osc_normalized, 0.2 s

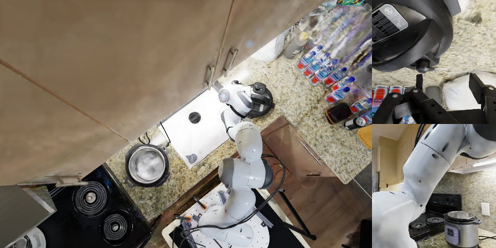R 471 -630 296, -5 -65 -76, 100 -1 -6, 60. Camera 300 -9 1690, 17 -14 -98, -64 -77 0

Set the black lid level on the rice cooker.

[-0.170, -0.132, 0.012, 0.104, -0.103, -0.374, -0.61]
